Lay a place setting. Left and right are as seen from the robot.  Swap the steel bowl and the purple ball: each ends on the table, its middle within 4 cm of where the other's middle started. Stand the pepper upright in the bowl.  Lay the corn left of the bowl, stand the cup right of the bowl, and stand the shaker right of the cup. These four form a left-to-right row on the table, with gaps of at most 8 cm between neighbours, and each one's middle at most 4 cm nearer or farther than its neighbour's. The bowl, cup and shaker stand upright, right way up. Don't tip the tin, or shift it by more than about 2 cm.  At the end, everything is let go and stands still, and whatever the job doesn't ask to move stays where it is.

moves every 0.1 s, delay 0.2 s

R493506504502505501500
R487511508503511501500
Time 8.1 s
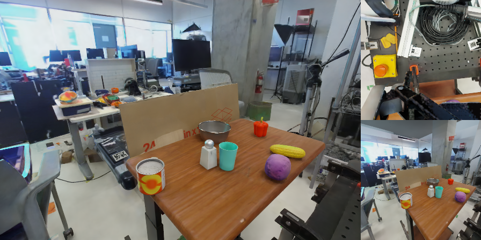C520 R602500315509598480416497446087e645406222

R477520514505515502500
R469527517505517502500
R470526516503514501500
R469527517502513501500
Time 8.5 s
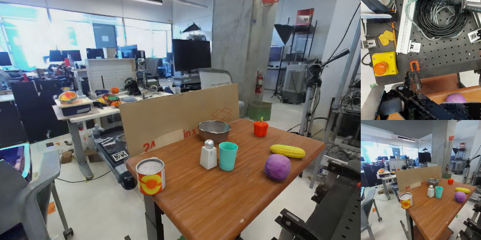C520 R597504318506599485411498455087e643404224

R466528519502513501500
R463530521502514501500
R470524516501511501500
R468525516501510501500
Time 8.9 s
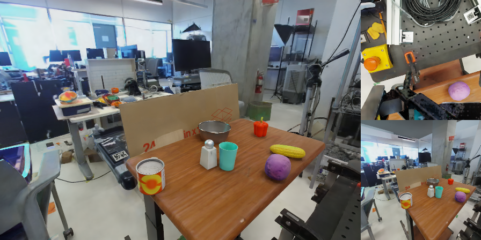C520 R590511323503599488406499465087e638400231

R465525518502511501500
R460526522503513501500
R467521517501510501500
R465523518501510501500
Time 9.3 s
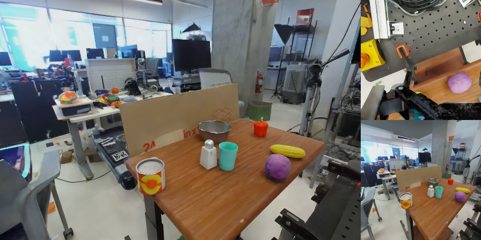C520 R582519327502600491403499474087e632397241

R464524520501511501500
R460527523502513501500
R466523518501510501500
R467522517501510501500
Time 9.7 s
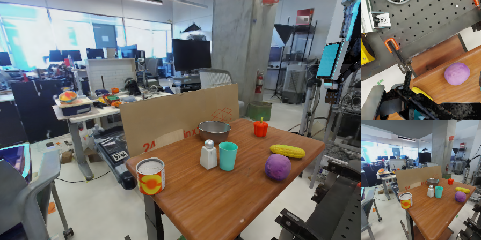C520 R574526332501600494401500483087e626394251

R470520516501511501500
R471518515501511501500
R474516513501510501500
R478513512501508500500
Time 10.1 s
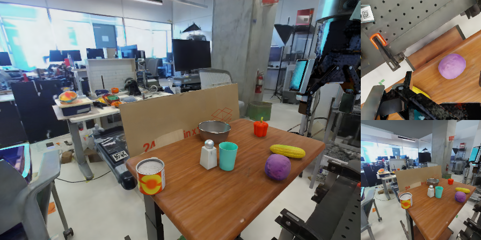C520 R567532336500600496400500492087e619394260

R481511511502508500500
R484509510502507500500
R486508509502507500500
R488507509503507499500
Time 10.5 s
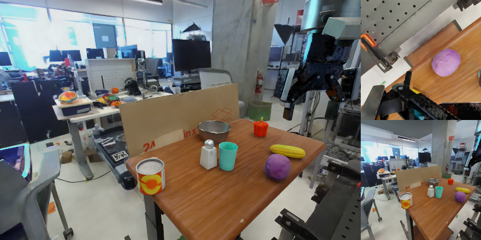C520 R563535338500600497400500499087e616395266

R489506509503507499500
R489506509503507499500
R490505508502505499500
R492503507502503500500
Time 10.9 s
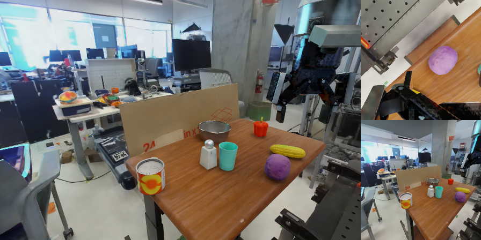C520 R561537339500600499400500505087e614395268

R494502506
R496501505
R496500505
R496500504
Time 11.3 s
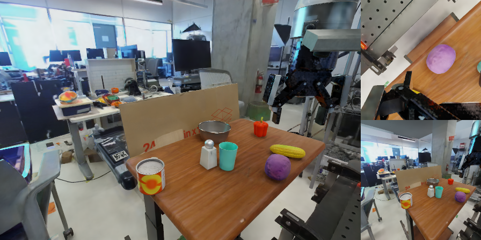C520 R560538340500600499400500507087e613395269

R497501504
R497501502
R498501501
hold
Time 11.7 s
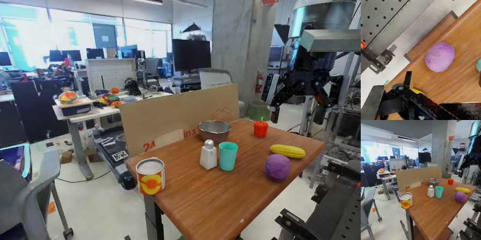C520 R559538341500600500400500508087e613395270

hold
hold
hold
hold
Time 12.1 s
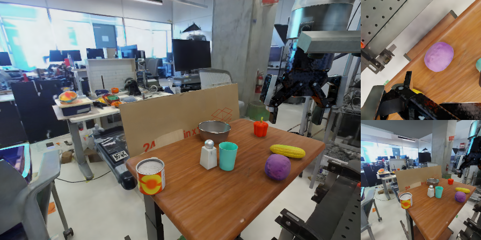C520 R558538341500600501400500508087e612396272

R498506503
R496513507
R495528508
R495541508
R497538506
R499542505
R500544506
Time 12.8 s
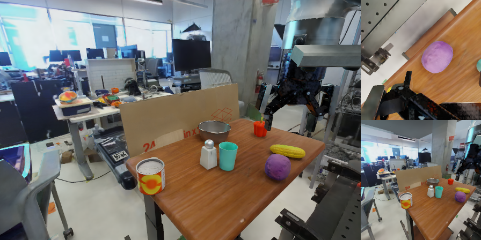C520 R557546342500600501400500507087e608398278

R501536507
R502536506
R501535505
R501531505
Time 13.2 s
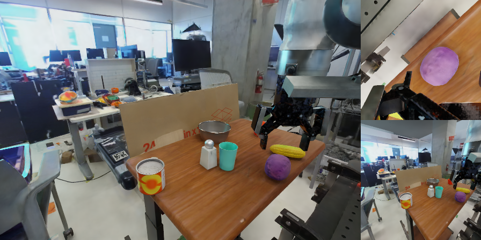C520 R556557342500600500400500508087e603402288

R501528504
R501521504
R501514504
R501508504
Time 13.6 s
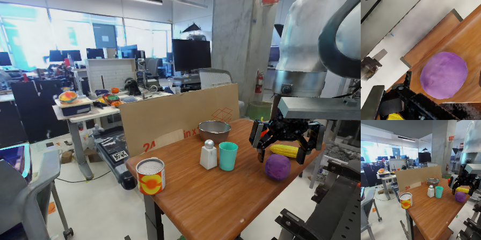C520 R556566343499600500400499508087e599406294

R502503503
R502500503
R503499503
R503499503500500499460
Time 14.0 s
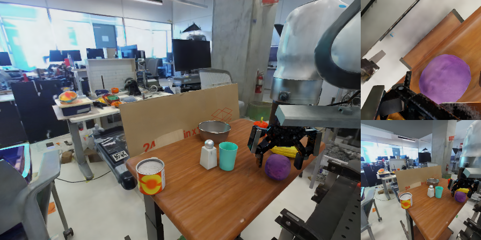C520 R556568343499600500400499508087e598408297

R503499503500500499460
R503499502500500499460
R502500501500500499460
R501500499500500499460
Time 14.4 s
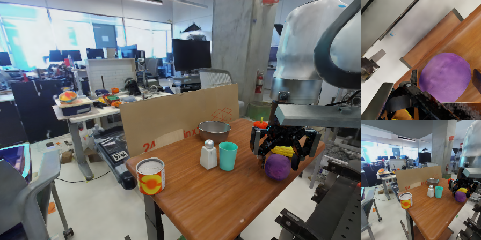C520 R556567344500600500400500508065e598408296

R501500499500500499460
R501500499500500500460
R501500499499500500460
R501500499499500500460
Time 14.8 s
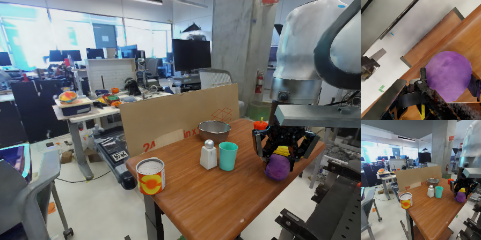C520 R556568344500600501400500508053e597408296

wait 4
R501493499
R501486499
R500475500
R500465500
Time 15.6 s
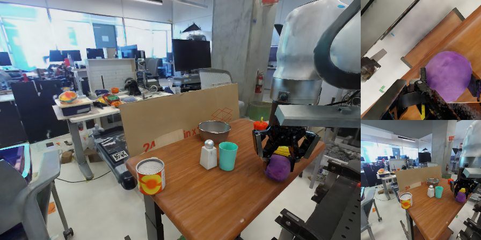C520 R557567344500600500400500508053e598407296

R500468500
R500476499
R501485497
R502492495
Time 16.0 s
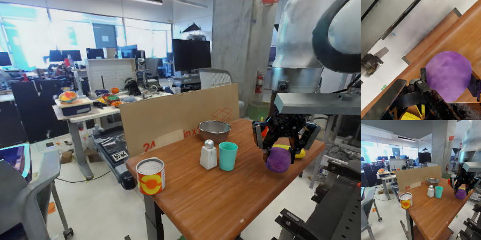C520 R556561345501600500400501509053e600405293

R503495494
R503495495
R502495496
R501495498
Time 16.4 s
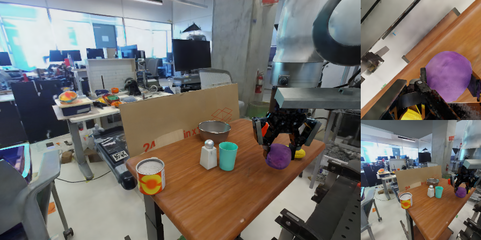C520 R556560344501600499400501508053e601404291

R500496499
R500498499
hold
hold
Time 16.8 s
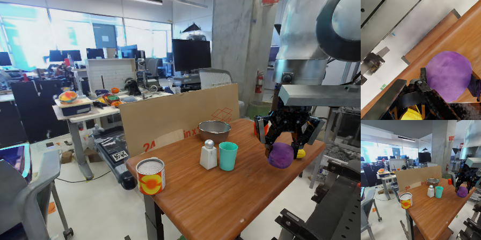C520 R557558344500600500400500508053e602403290

R500502501
R499502501
R499502501
R499502501
R499502501
R499502501
R499502501
R498497509500496500490
R497491516500492500490
R495490530500490500490
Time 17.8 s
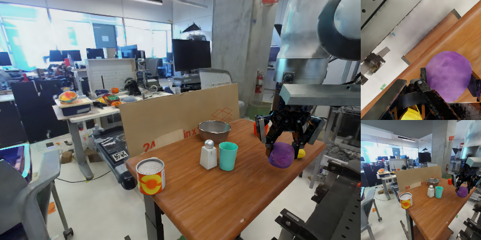C520 R557558343500600500400500507053e603403289

R493490541500489500490
R492493541500491500490
R491499544499492499490
R490503545499492499490
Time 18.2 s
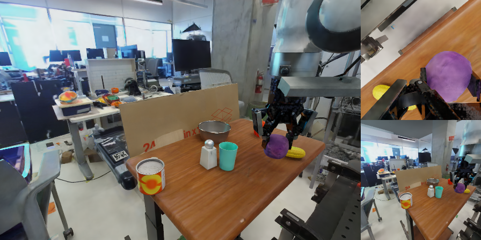C520 R556554353500600501400500497053e603403291

R489506549499491499490
R491507541499493499490
R491511543499492499490
R492514543499491499490
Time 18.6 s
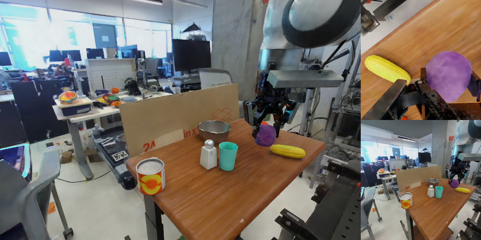C520 R554554364499600501401500490053e602406296

R492515542499491499490
R493520536499491499490
R494523529499491499490
R495524522500491499490
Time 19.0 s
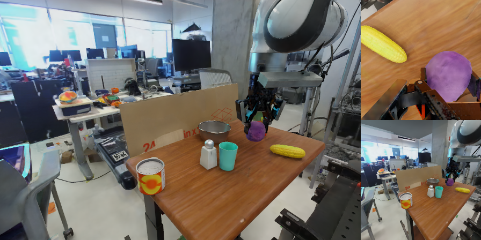C520 R552556375499600501402499482053e601411303

R496521517500492498490
R497518513500495498490
R498515511501496498490
R499514509501497499490
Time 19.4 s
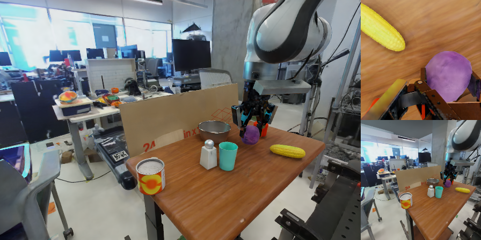C520 R551562378499600499403499476053e599416308

R500513508502498499490
R500511508
R500511509502498499490
R500511510503498499490
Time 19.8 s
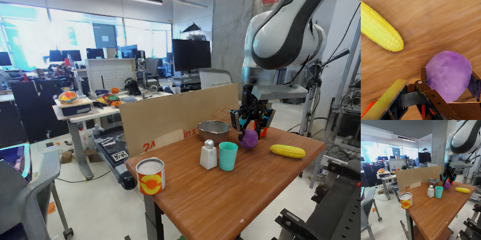C520 R551565378499600498403499475053e598418310

R500509510503498499490
R500507510503498499490
R500505510503498499490
R500504510503499499490
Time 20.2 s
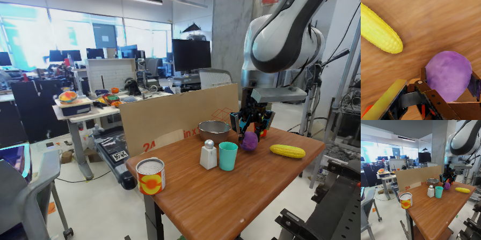C520 R551567378500600497403499475053e598419311

R500504510503499499490
R500504510503499499490
R500504509503499499528
R500504506502500500528
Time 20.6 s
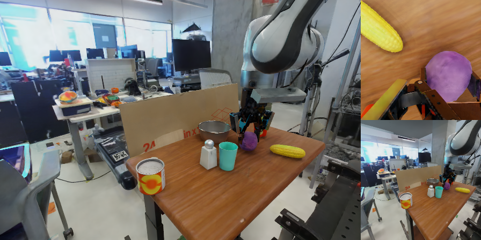C520 R551567379500600498404499474053e598419312

R500502503501501500528
R499501501501501500521
R499499500500501500512
hold
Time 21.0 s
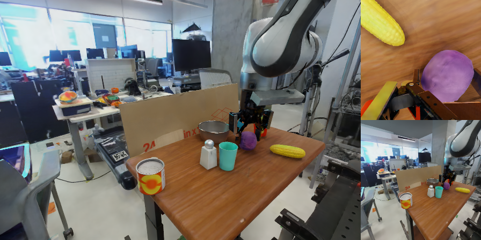C520 R551568381500600500404500473078e597420313

R500499499
R500499498
R500499498
R500499498
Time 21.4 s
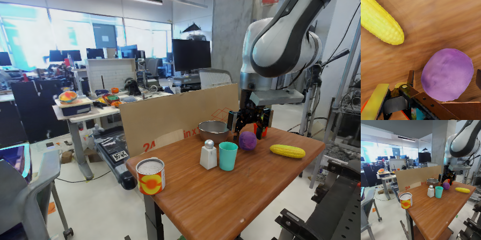C520 R551568381500600500404500473081e597420312

R500499498
R500499498
R500499498
R500499498
R500499498
R500499498
R500499498
R500499498
R500499498
R500499498
R500499498
R501499498
R501499498
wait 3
R500490499
R500481499
R500465501
R499452501
R495440508499500504482
R492434515498500508482
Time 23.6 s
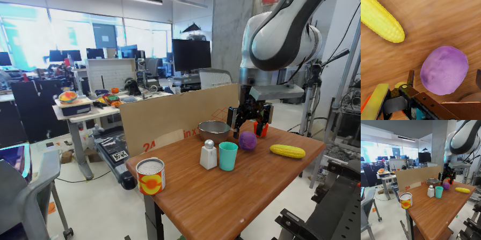C520 R550561381501600500404501474081e599417309

R488449527498499510467
R485466538498498510477
R481484543498498509486
R484498533498497507500
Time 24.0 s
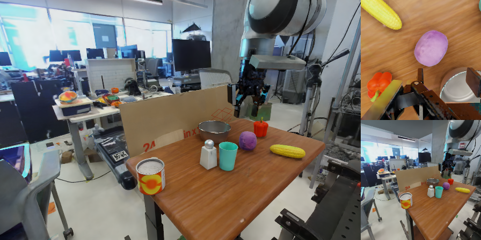C520 R547543386494600499403493476050e602412305

R483510532497497507500
R483517530497497507500
R484518531497498508500
R485518530498498507500
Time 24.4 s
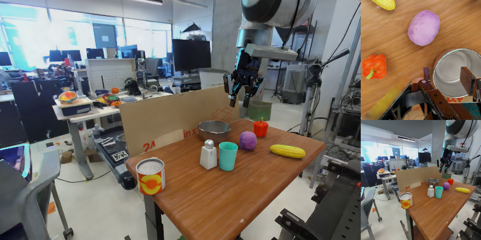C520 R543541393488599497404488475046e603414308

R488515527498498506500
R490515521499498506500
R492515517499498507500
R494515515499498507500
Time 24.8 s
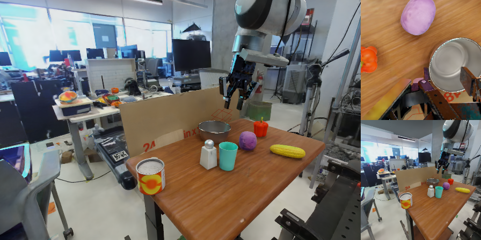C520 R541544398484599496404483476046e603418313

R495515515499498507500
R495516515500498507500
R495515515500498507500
R495513514501498505500
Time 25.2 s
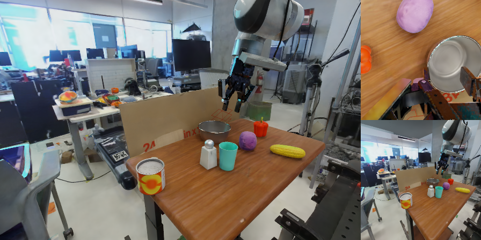C520 R540547399480598493405479476046e604421315

R495510515501499504500
R495508514502499504500
R495507513502499504500
R496507513502499503500
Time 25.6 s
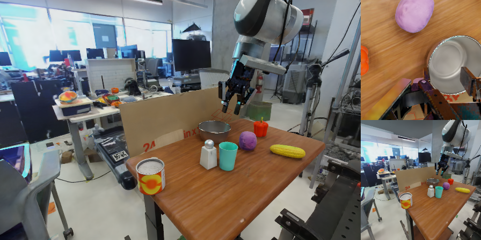C520 R539548399478597492406477476046e604422317

R497507513502499503500
R498507512502499503500
R498506509
R499503505
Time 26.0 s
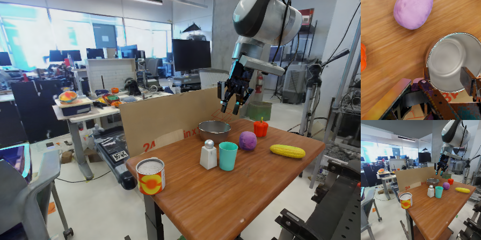C520 R539549401476597492406475475046e604423318

R499501502
R499498499
R499497498
R500498498
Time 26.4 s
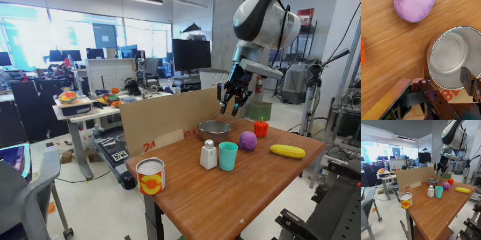C520 R539550403475597493407474474046e605425319

R501498498
R502498499
R502498499
R502498499
R502498499
R502498499
R503505499
R504512499
R505524499
R504536499
R503542500
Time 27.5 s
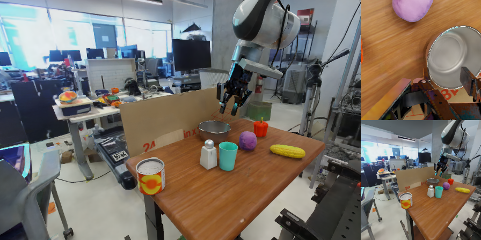C520 R539551403475597493407474475046e604426320

R501543501
R500536501
R499529503
R498520504
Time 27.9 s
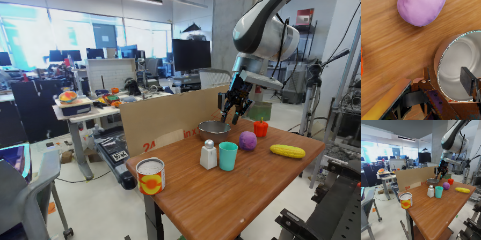C520 R540561402475596493407474475046e604429322

R497515505
R497511505
R497509505
R497508505
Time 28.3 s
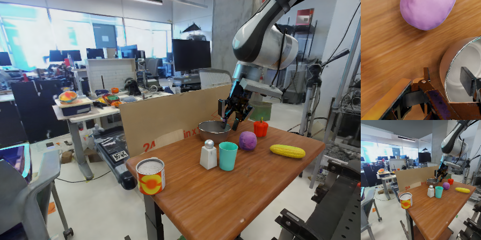C520 R540565401475596493407473476046e604431324

R497508505
R497508505
R498507504
R498506503501499499460
R499503502500500499460
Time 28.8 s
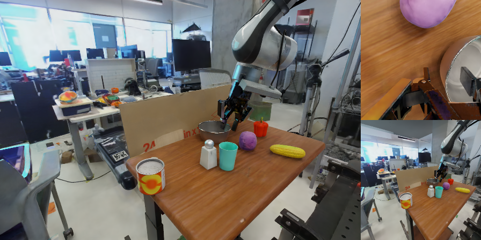C520 R540566402475596493407474475046e603432324

R500501501500500499460
R501499501500500499467
R502498500500500500477
R502498499500500500487
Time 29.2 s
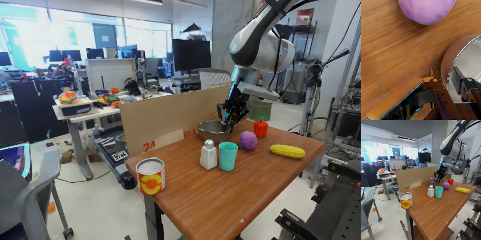C520 R539567403475597493407474474013e602434325

R502499498
R502499498
R502499498
R502499498
R502499498
R502499498
R502499498
R501492498
R501486498
R500475498
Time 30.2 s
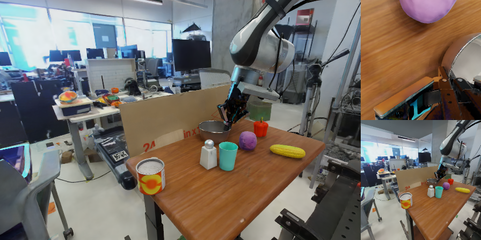C520 R539567403475597494407474475004e602433325

R500465497
R501470494
R501478492
R502488491
